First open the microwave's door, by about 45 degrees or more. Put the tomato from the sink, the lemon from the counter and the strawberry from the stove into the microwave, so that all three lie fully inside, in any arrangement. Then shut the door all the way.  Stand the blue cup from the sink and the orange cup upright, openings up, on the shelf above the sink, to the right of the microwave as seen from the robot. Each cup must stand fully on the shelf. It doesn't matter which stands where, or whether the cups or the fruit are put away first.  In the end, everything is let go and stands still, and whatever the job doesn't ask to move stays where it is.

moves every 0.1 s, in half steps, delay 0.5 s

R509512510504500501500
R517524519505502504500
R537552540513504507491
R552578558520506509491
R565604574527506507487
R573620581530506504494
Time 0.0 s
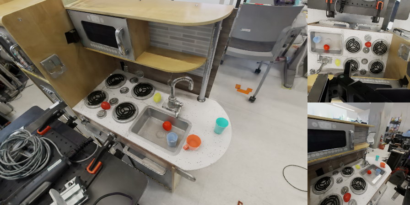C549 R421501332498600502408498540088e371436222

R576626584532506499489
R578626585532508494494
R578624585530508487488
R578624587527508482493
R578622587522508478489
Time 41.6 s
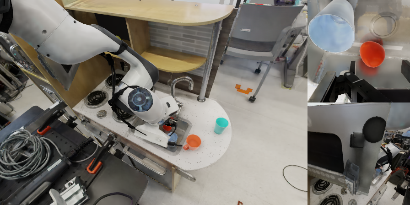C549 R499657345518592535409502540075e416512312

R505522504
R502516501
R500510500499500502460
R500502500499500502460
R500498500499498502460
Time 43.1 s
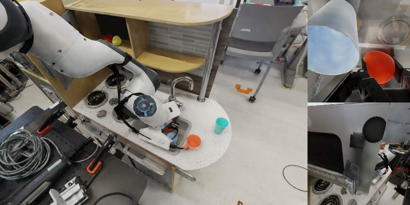C549 R502666347519592534410503543044e417522310

R496498499
R496498499
R496498499
R496498499
R496498499
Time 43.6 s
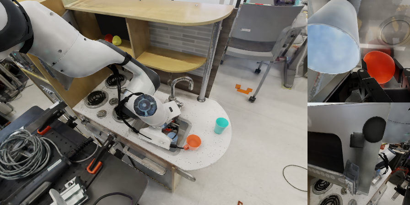C549 R502666347519592534409503542044e417522310

R496498499
R496498499
R496498499
R496498499
R496498501
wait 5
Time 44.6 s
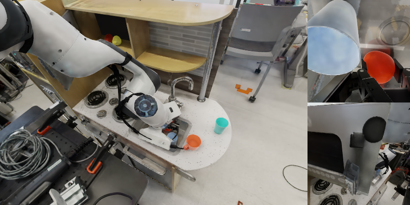C549 R502665347518592534409502542044e418522310

R501482498
R499464497
R489428496501500498490
R480398497503502497490
R461366503506504496490
R446346509509506493490
R426340517514510490490
R412342520515514488490
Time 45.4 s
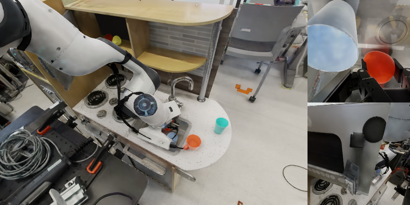C549 R501663347518592534410501543044e417518311

R406348520515514488490
R404352519513514488490
R408352514512510489490
R413350512510506489490
R421348519510504491490
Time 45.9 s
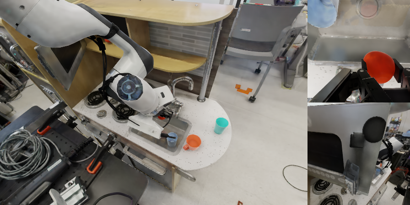C549 R494641351521590539411500546044e410498312

R429348528510502491490
R439352553512502491490
R448356571514504490490
R457364591517508489490
R462374603517510487490
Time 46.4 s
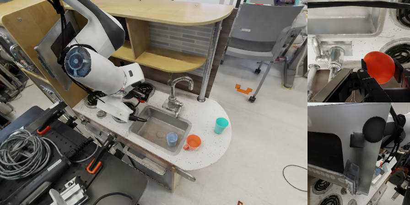C549 R474617357526586545414500550044e395475307

R472386615515510486490e447492494
R481396627516510484490
R494420625514512486490
R504442620513514488490
R527482605508514490490
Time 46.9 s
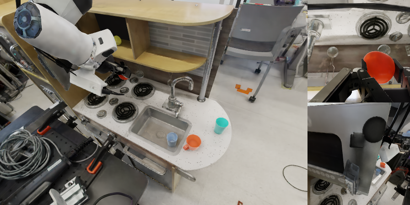C549 R460593369528581551413499550044e386459297

R542516591505512491490
R552550580502512494490
R559570574500512494490
R557566562499510496490
R549556553499510496490
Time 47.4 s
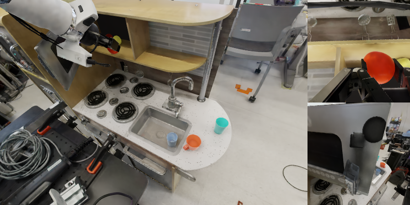C549 R452576388532575558414498550044e379457296

R538536543501508496490
R529518533501506496490
R522508527501506496490
R519504524501506496490e493528519
R518504521501506496490
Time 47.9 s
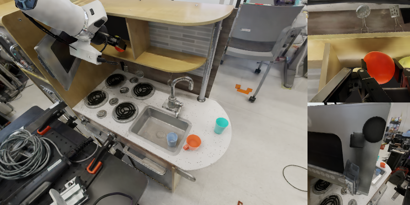C549 R456582398535573558415499552044e380466304

R519504519501506496490
R517504519499504496517
R512502515499504496517
R505502510499502497517
R502500505499500497511
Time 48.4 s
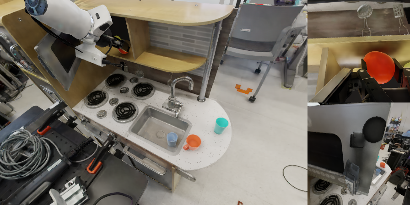C549 R458585401535573558415499553044e381470307

hold
R498496499
R497494497
R497496497
R497498497
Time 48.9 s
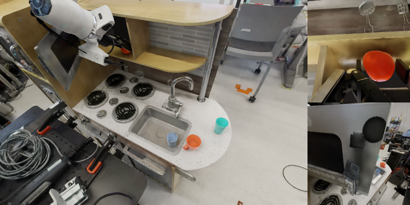C549 R461587403538573557416500555060e381474309

R497498497
R497498497
R497498497
R497498497
R497498497
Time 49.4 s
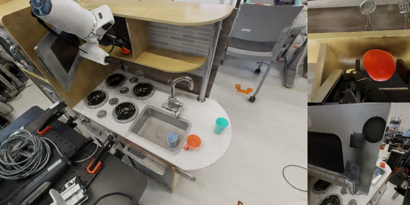C549 R461586404538573557416501555061e381474309

R497498497
R497498497
R497498497
R497498497
R497498497
R497498497
R496498499
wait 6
R494496487
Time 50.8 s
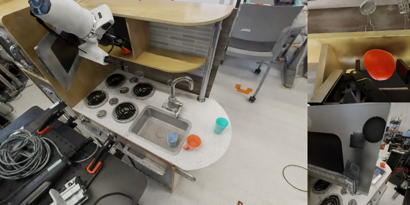C549 R461586403538573557416501555061e381473308

R486488474
R476482441
R469474413501500503500
R477484379499500504509
R489494356496500505509
R515516348495500507514
R536530349495500509508e511456463
R559540362497500508511e524476481
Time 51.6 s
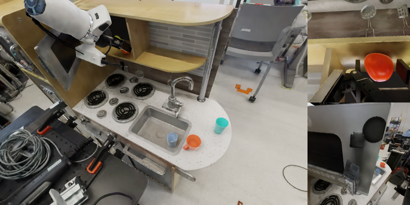C549 R459586398538574556417501555061e378471307

R574544373498500506506
R592546388499500502507
R609544401503502499500
R632542413504502495500
R649542421505502491500
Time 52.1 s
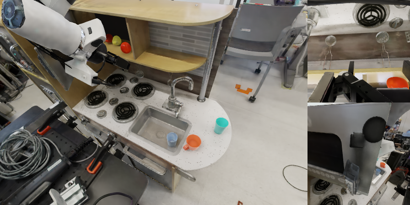C549 R460590372536578551418501557079e376462300

R659544429506504489500
R666546433505504487500
R667546436505504487500
R671548437503504484500
R669550430503504484500
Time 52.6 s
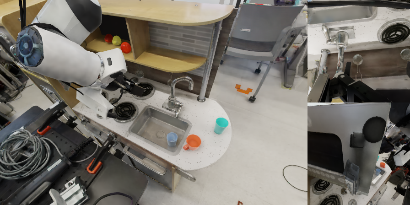C549 R474600349534580549419497559087e384463301

R665552422501504485500
R654556418501504485500
R643560419501504485500
R622564437500502487500
R604568456500500487500
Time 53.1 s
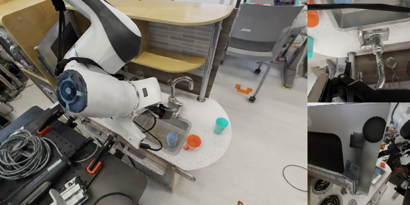C549 R498608332538577551423495563087e398473305

R582562484498498487500
R564554504498498487500
R550536513500498487500
R543520515500498489500
R541510510500498489500
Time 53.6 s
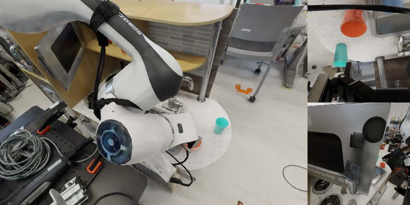C549 R517619315541576550426496567087e413486307

R542502508501500490500
R540500506501500490500
R539500503501500490500
R534502501500500489500
R524504498498500493500
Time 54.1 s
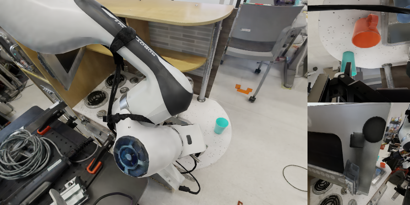C549 R521626314541576550426497567087e417494308

R513504500
R504502501
hold
hold
R496498499
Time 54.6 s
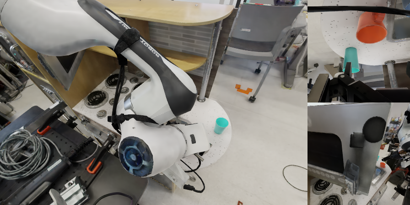C549 R525626314544574551426498567087e419496307

R496498499
R496498501
R496498501
R496496501
R495496502
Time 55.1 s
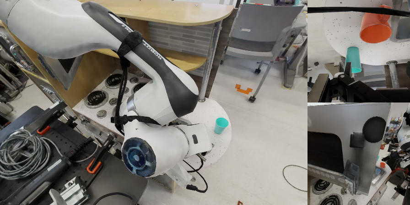C549 R527627315545574550425500567087e419497308

R495496502
R496496501
R496496499
R498496499
R499496497
R499496497
R499496497
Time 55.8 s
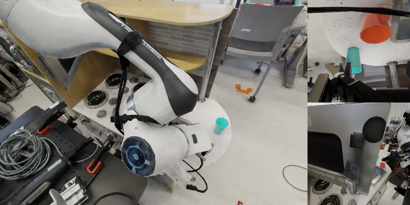C549 R527627315545574550426500567087e419497308

R500512500503500499500
R503528503
R506556508
R509586512
R515598512
R520604509
R523588506
R522572504e537558485
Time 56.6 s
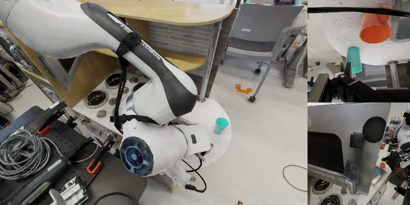C549 R527627315546573550426500568087e419498308

R520550503e531540483
R518534502
R519524500
R515522499
R509522499
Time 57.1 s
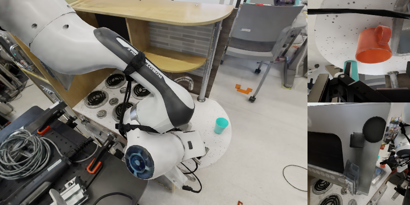C549 R526639316545573550426499567087e421506308

R505518498
R501512498500500500460
R500506500500500500460
R499500502500502500460
R499496502500502500460
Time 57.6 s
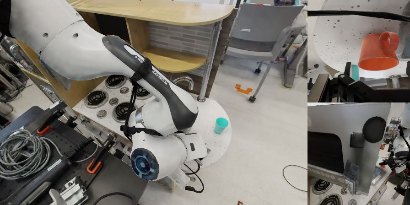C549 R528642317546573551426500567087e424509307

R497496501500502500460
R497496501502500501460e508488494
R497496501502500501460e508488494
R497496501502500501460
R497496501
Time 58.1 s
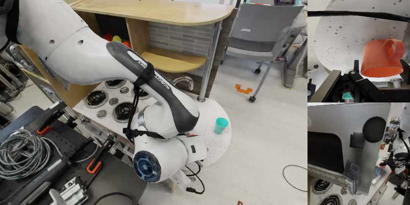C549 R529645317546573551426500567062e425512306

R497496501
R497496501
R497496501
R498496499
R498498499
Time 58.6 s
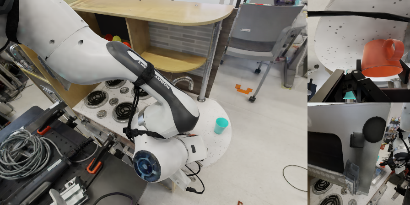C549 R529645317546573551426500567058e425511306

R499498497
R497498497
R497498497
R497498497
R497498497
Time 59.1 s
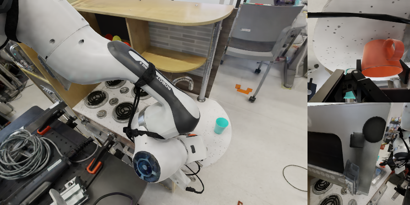C549 R529645317546573551426499567058e426511305

R497500497
hold
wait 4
R499480502
R501462503
R497422509
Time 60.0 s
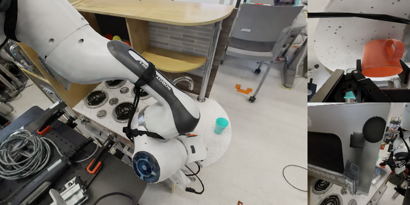C549 R529645317546573551426499567058e426510305

R493390514
R477358528
R461340539
R441336553501506503490
R428338561503506503490
R422344566503506503490
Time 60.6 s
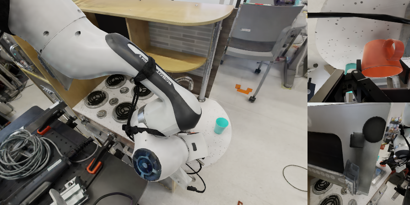C549 R529639317545573551425500566058e425505305

R419346567503506503490
R426346567505506504490
R431346571506506502490
R440354585508502501490
R447364598511498500490
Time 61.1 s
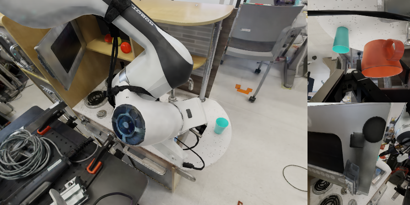C549 R524612326546572551425502566058e415483304

R461394618511492498490
R476422629512488496490
R508466628510492497490
R534500626507496498490
R556532611
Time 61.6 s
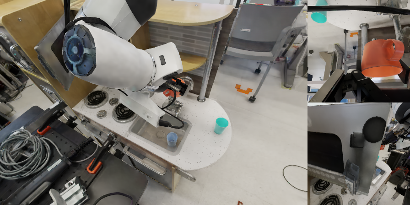C549 R511586341546572552424502565058e401464298

R570556597
R567564574498506499490
R558562559497506501490
R542546544497506501490
R530530534500506500490
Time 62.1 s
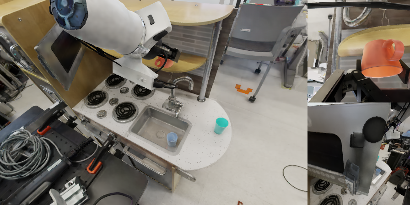C549 R506573362543567561418499558058e397460296

R522518527500506500490
R517512523502506501490
R514510520502506501490
R514512520501506503490
R511514517
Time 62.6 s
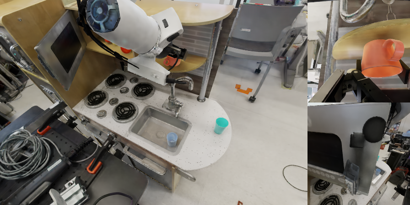C549 R513580371543567560418500557058e401470303

R508512513
R504510506
R501504503
hold
R501494498
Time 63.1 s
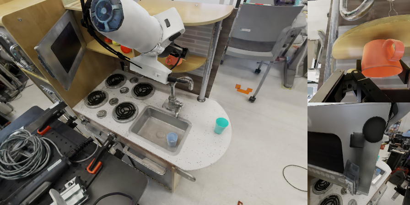C549 R515580373543567560419500559058e402472304

R499494497
R497494497
R496496499
R496496499
R496496499
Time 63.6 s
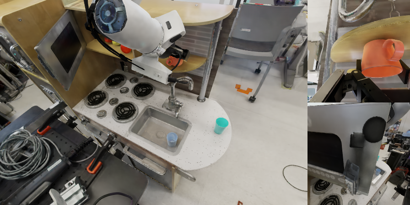C549 R516583375544567559420500560058e402475306

R496496499
R496496499
R496496499
R496496499
R494496498
R494498498
R495500496
R495502496
R494502498
R496502501
